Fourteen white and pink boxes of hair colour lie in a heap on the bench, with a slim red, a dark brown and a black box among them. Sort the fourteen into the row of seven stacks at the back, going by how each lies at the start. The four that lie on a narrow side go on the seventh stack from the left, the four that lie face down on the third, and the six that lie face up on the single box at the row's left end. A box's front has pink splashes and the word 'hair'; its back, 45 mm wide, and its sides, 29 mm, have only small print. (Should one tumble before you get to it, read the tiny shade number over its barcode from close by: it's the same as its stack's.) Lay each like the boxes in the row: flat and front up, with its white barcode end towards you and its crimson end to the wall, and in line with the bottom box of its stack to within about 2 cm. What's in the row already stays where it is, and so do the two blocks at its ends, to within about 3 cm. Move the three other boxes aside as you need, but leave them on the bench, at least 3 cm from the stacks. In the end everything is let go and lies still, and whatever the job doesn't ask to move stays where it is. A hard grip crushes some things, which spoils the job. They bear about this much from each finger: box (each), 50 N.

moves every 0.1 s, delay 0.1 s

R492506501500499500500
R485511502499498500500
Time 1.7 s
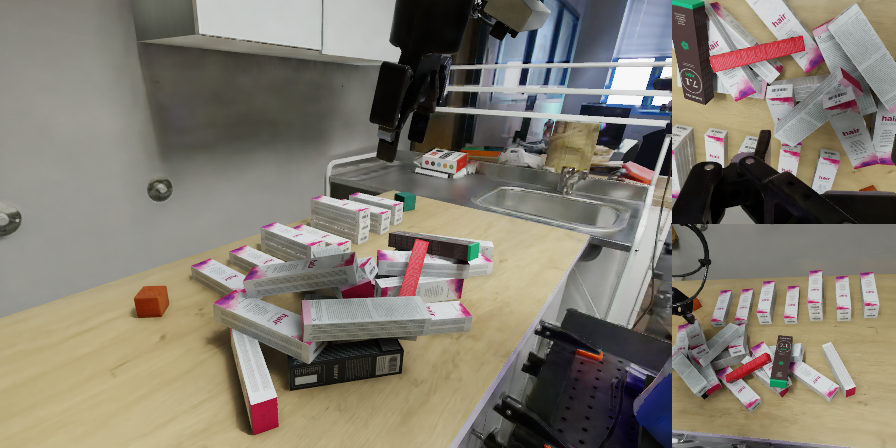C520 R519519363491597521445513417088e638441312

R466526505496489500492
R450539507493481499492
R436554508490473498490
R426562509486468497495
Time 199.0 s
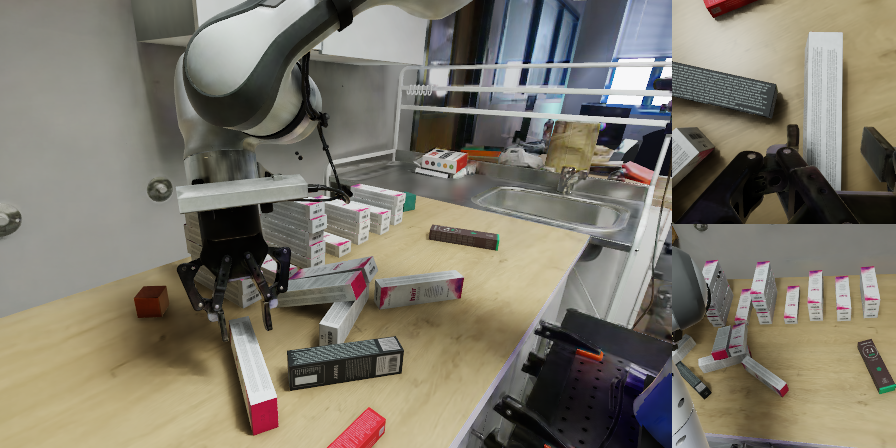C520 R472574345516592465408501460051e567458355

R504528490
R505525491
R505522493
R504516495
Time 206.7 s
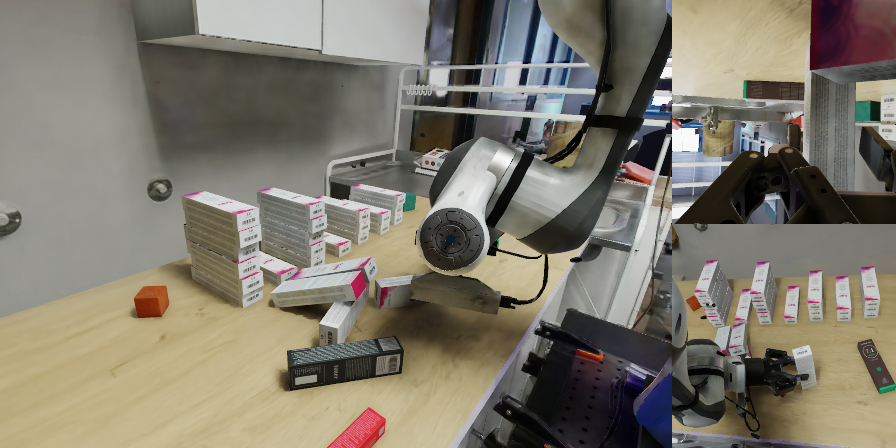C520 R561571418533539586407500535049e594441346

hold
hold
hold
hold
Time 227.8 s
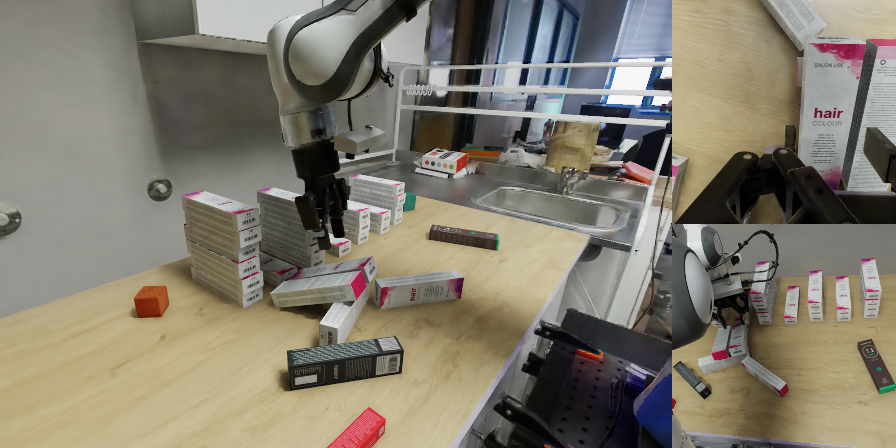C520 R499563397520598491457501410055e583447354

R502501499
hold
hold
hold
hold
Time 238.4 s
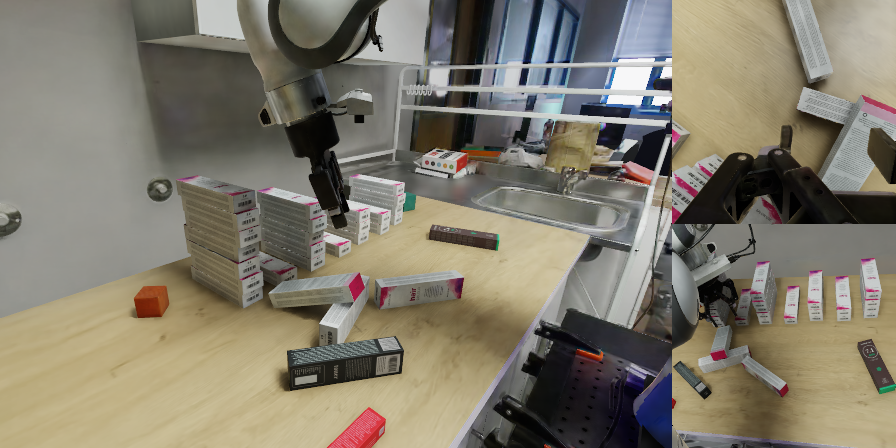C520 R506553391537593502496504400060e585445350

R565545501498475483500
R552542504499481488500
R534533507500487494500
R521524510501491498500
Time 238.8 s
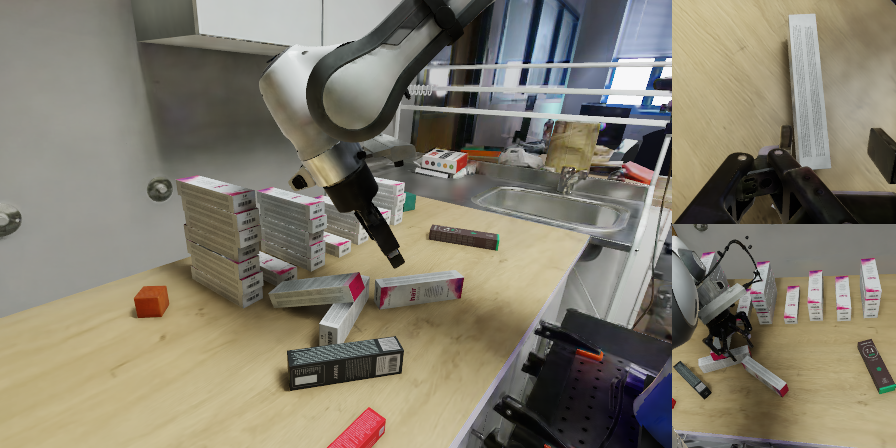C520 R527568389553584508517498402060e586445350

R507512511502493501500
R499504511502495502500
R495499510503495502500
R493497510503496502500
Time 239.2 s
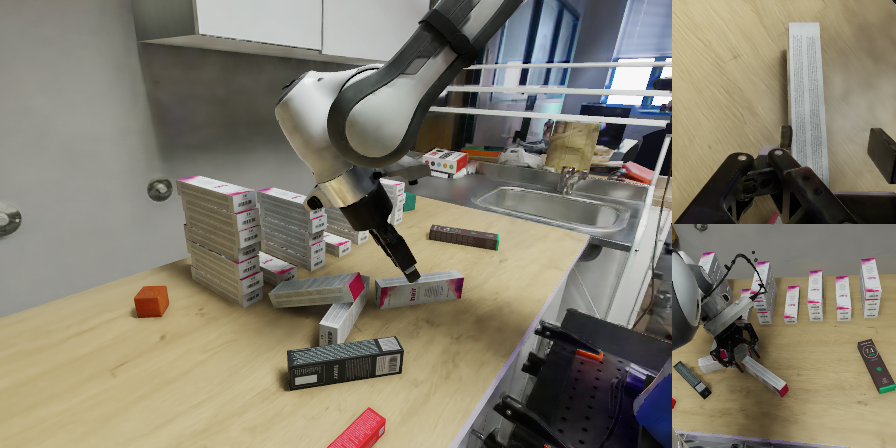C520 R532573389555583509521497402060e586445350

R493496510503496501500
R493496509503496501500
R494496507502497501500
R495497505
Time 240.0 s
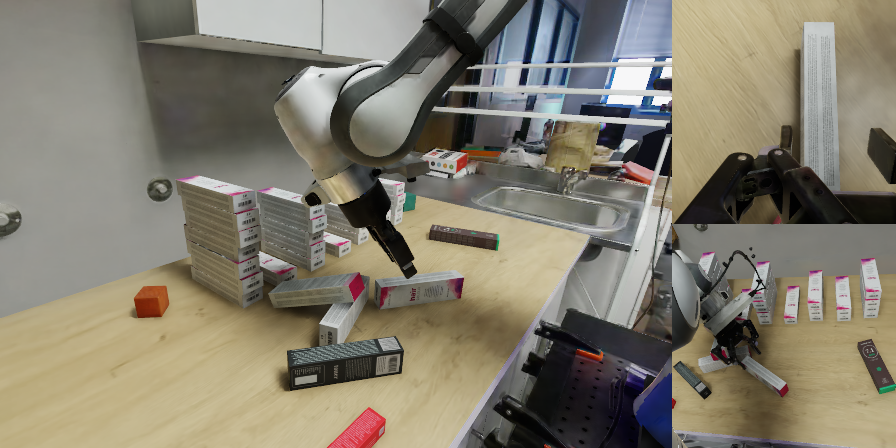C520 R530572392553584513524500403060e586444350

hold
hold
hold
hold
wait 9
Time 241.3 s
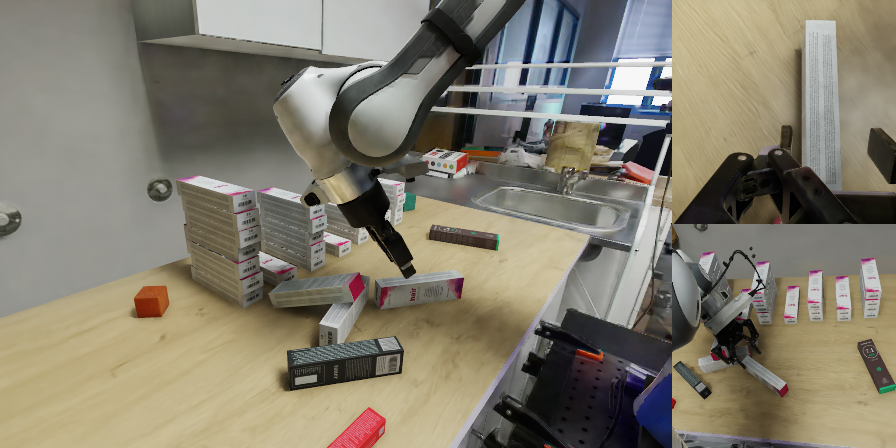C520 R530572392553584513524500403060e586445350

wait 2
R504506501
R507512502
R511519503
R514524505
R516526505
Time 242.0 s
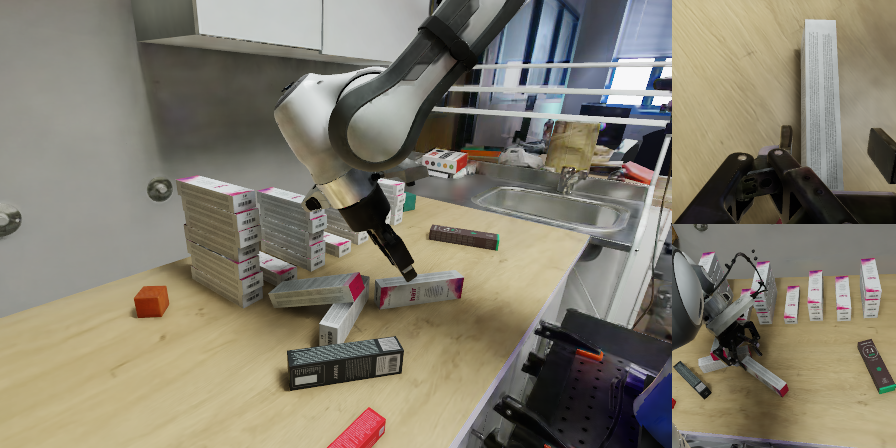C520 R531575392554583512524498403060e585445352

R517526505
R516523504
R514520504502499502500
R511515503502500502500
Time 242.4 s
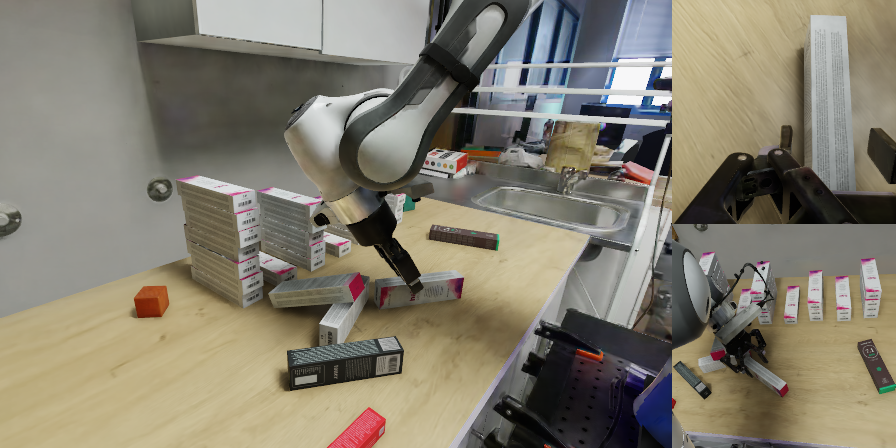C520 R535582393555583511524497403060e584446354

R509512502502500502500
R507508502503500502460
R505505502503500503460
R504504501503500503460
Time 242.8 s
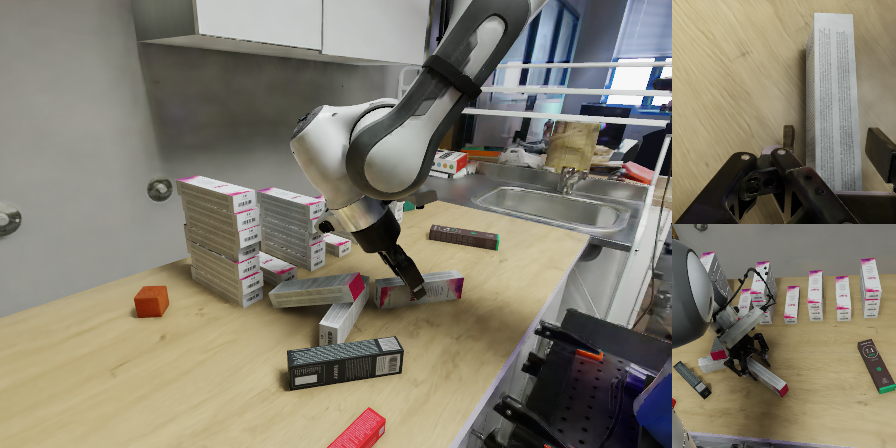C520 R536584394555583511525497403052e583447354

R504503501503501502460
R505502501503501502461
R505502501503501502470
R505502501502500502471
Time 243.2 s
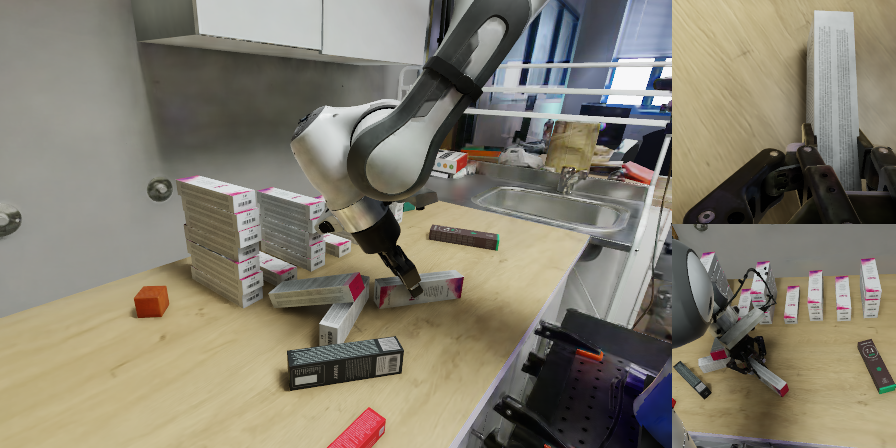C520 R536584394554583512525498403029e583447354

R505502500501500502471
R505502500
R505502500
R504502500
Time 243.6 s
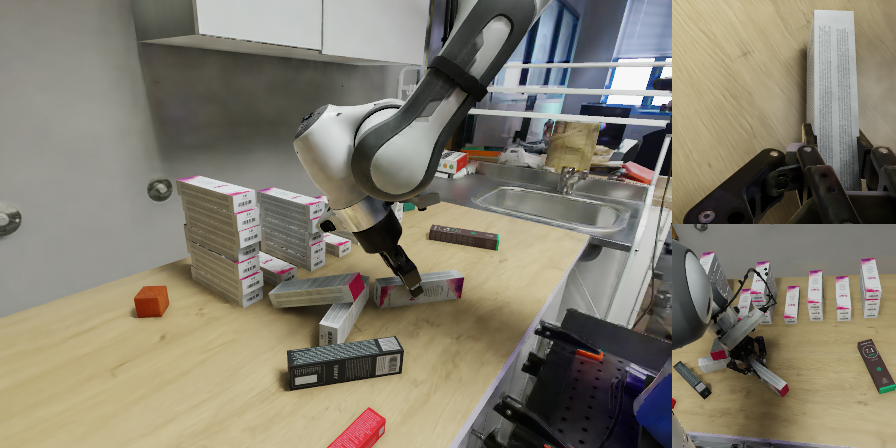C520 R536585394553584513524499403028e584446354

R504502500
R503495499
R503487499
R502469499
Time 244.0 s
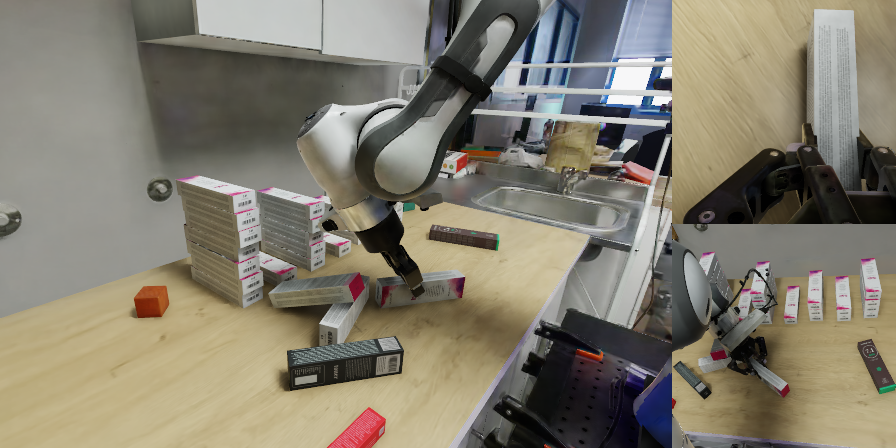C520 R537585394552584513524499403028e585446353

R500451499
R500442500503503501490
R501440500506506502490
R503450501514517506490
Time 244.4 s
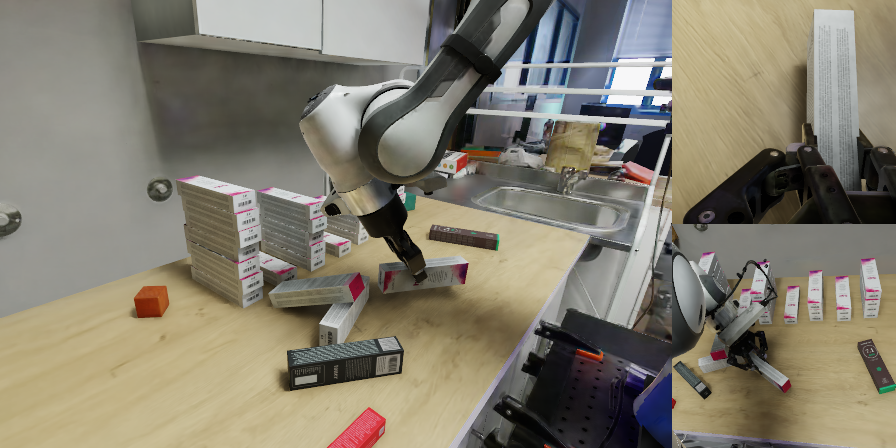C520 R538576397552584515523503403028e589443350

R507461502522527509490
R510471505529535511490
R512477509533538512490
R511480512536539514490
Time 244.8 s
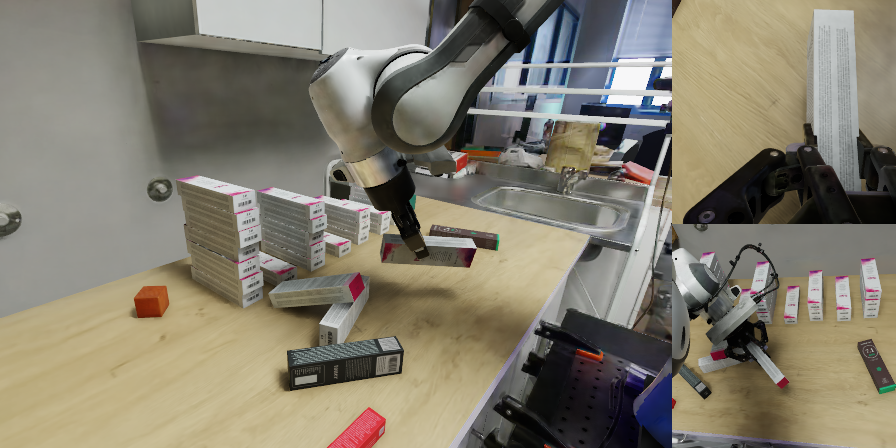C520 R540566399549585521496526404028e597440345

R510483513538540515490
R509484514538540516490
R509484514538540516490
R508484514538540516490
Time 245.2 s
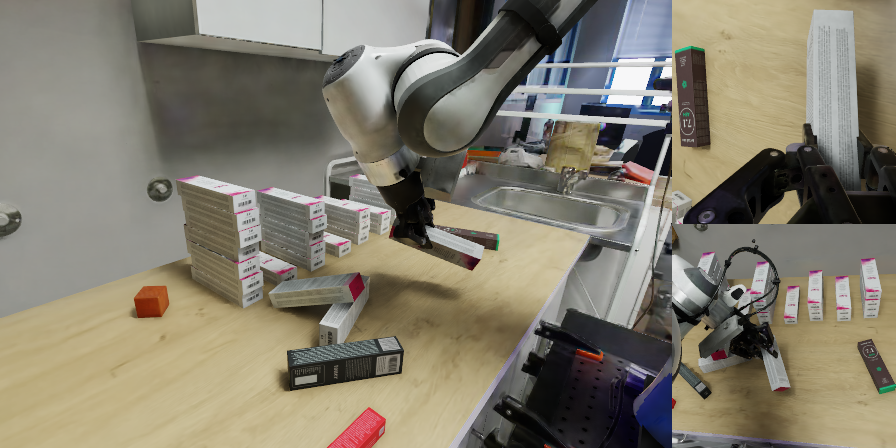C520 R544563404548581533455555430028e601438343

R507484515539540515490
R508484515539540515490
R509484515539541514490
R509486515539541513490
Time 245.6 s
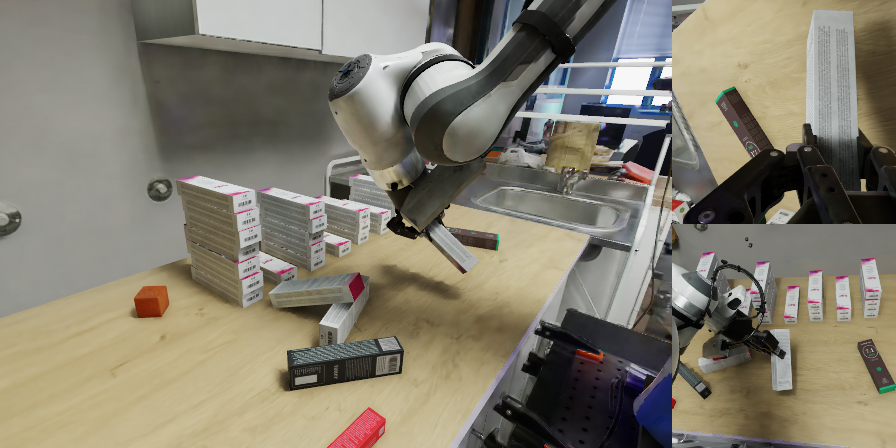C520 R548561409550575543424562479028e601438343

R508487516538541512490
R506489517538541512490
R503489519538542512490
R501491520538542512490
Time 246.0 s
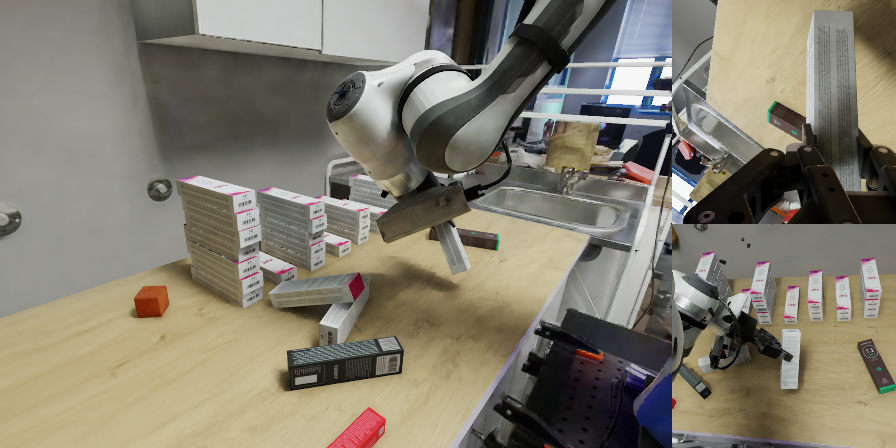C520 R553560413558566548419546535028e598439344

R501492521537542512490
R502496522533537511490
R502499522529533509490
R500503517521524505490
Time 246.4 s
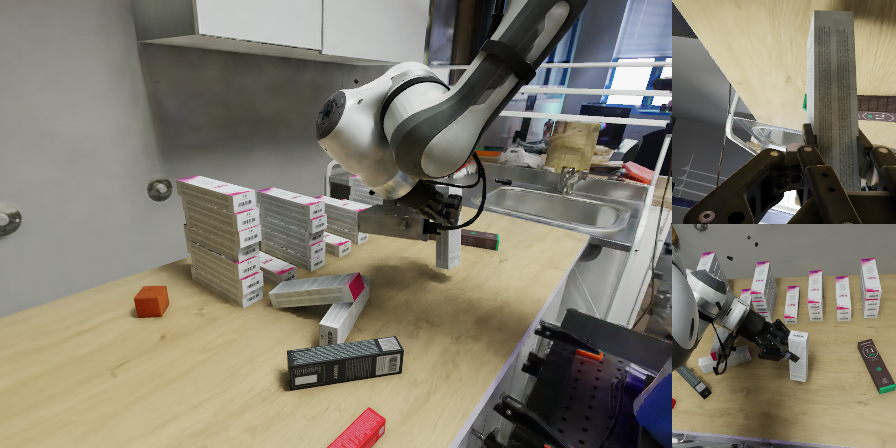C520 R557560418567559545437515576028e593442349

R497505513514517502490
R494502508508510500490
R493498506504506498490
R492494504502503498490
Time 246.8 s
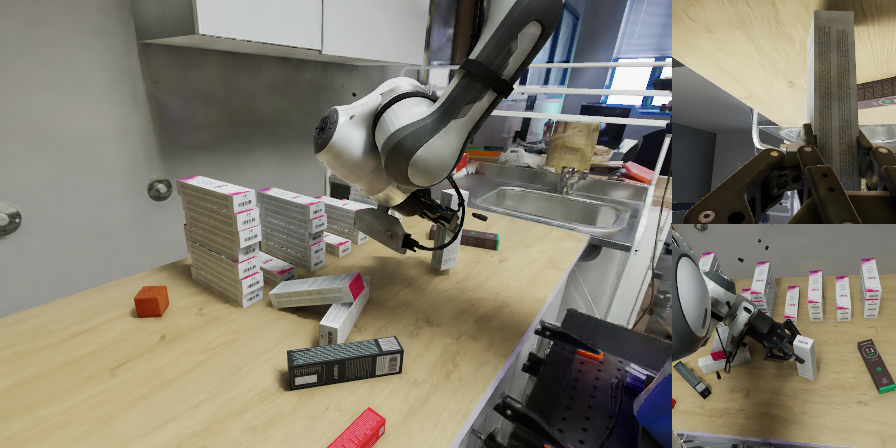C520 R558563421571556542450499586028e589444352

R492491504501502497490
R493490503500502497490
R493491503500502497490
R493493502
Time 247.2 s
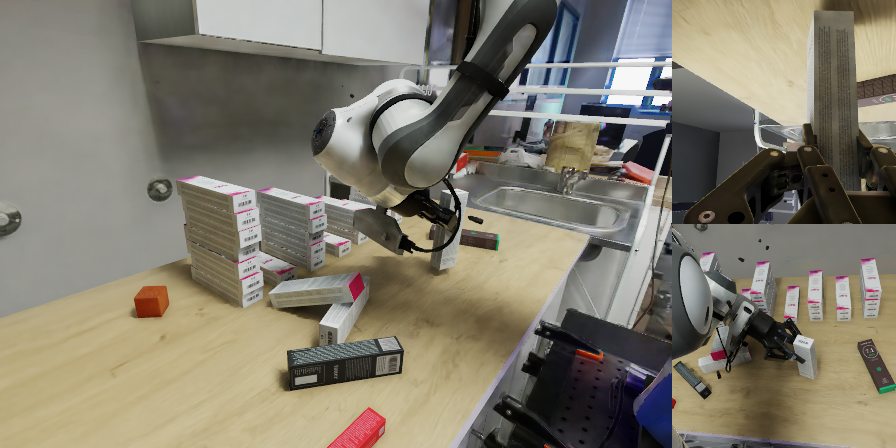C520 R558563421572555542451498587028e588445353

R494496500
R496499498
R498501497
R500501497
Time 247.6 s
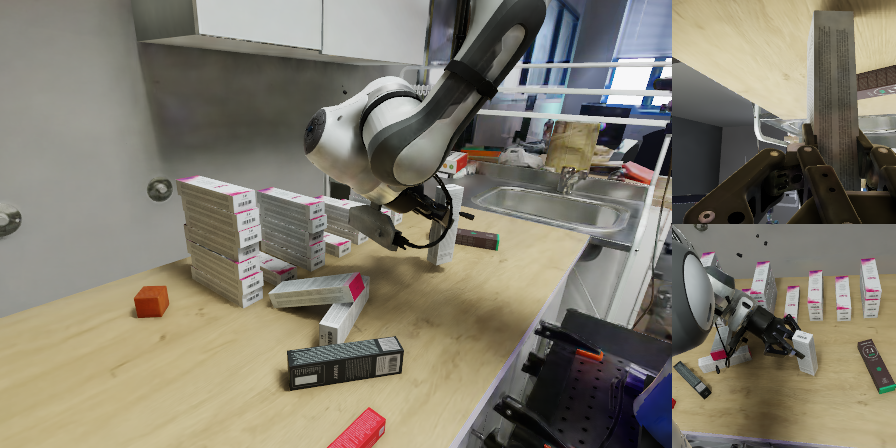C520 R556561422573554542452498587028e586445354

R502501497
R502500497
R502499498
R501499499
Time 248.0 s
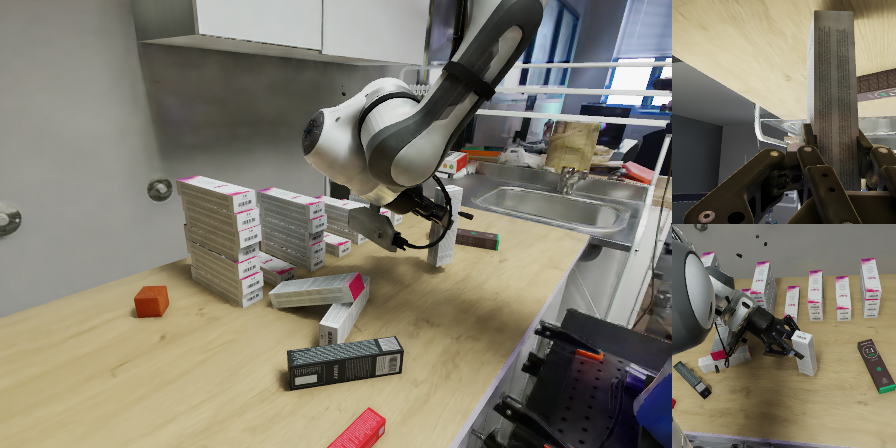C520 R556562422574554541452500587028e586446354

hold
hold
R501498500
R501498500
R501498500
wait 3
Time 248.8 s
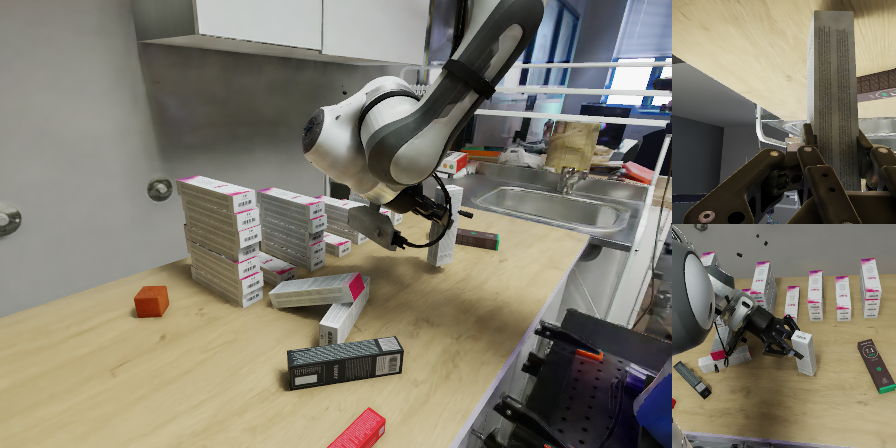C520 R556561422574554541452500588028e586446354

hold
R502501499
R502501499
R501505500
R499509501
R499512501
R498516502
R498519502
R497520502
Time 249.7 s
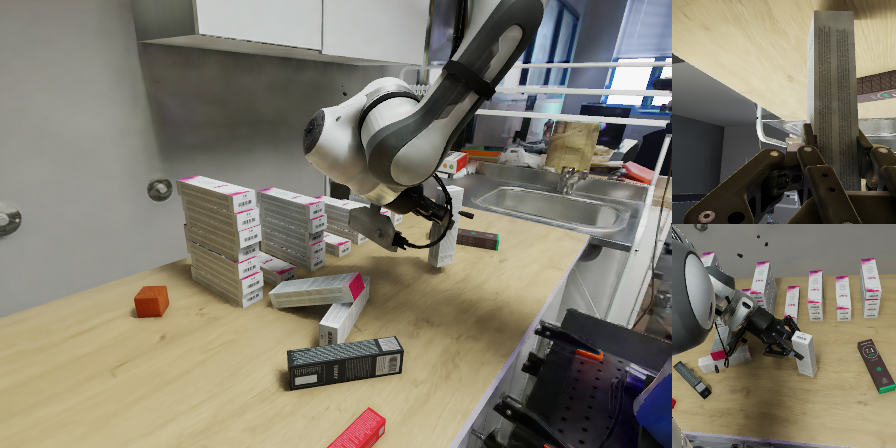C520 R557562421574554540452500588028e586446354

R496519503
R496516504
R496513504
R495511505
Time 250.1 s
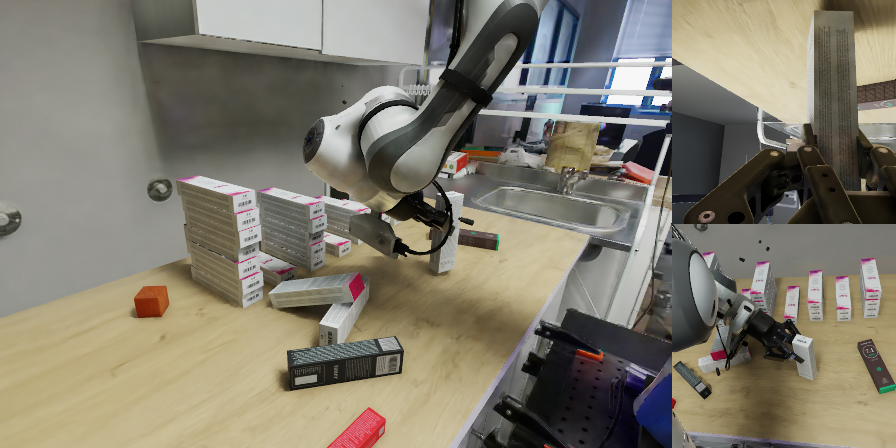C520 R557565421574554540452502588028e584447355

R495510505502500501521
R495509505502500501521
R495509505502500501521
R495508505502499501514
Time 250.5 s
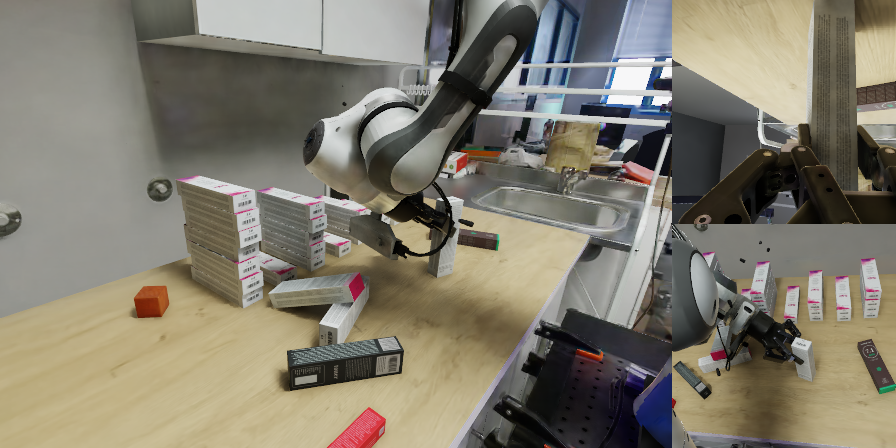C520 R557565421574554539452502588039e584447356

R495506505502499501505
R496503505
R498500504
R499499502
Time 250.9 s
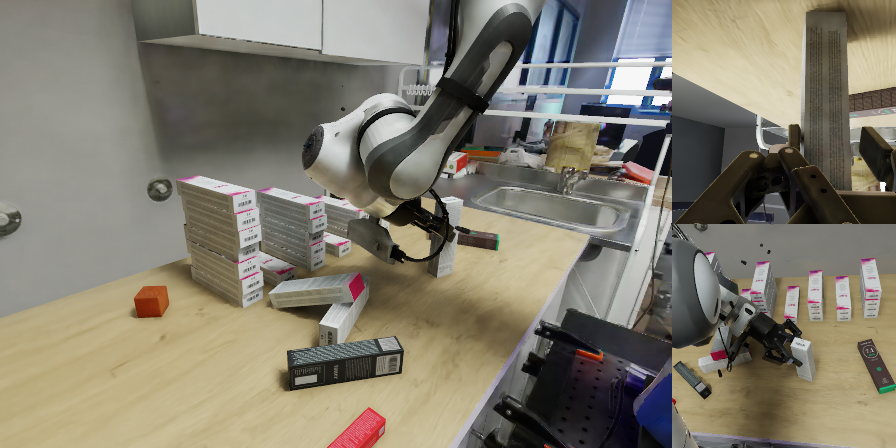C520 R556568422574554540452500588049e583448356

hold
hold
hold
hold
R498493498497498501539
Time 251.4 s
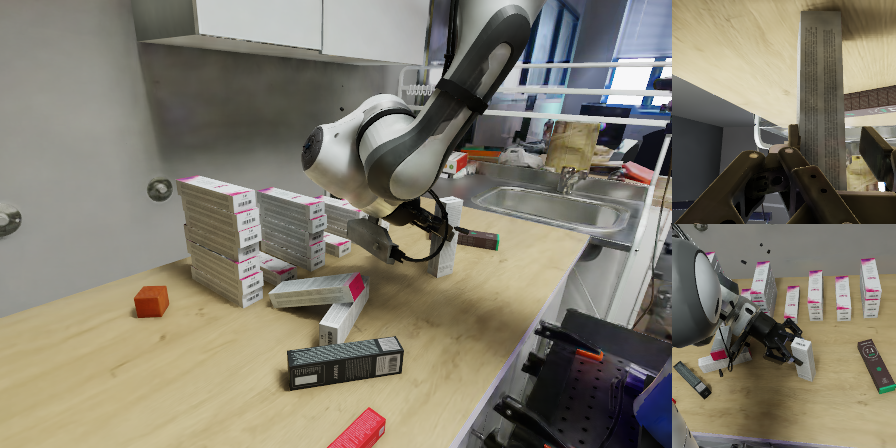C520 R556568422574554541452500588049e583448357

R496487497494497502539
R495478496481491505536
R495471494470486509527
R499467493458482513518
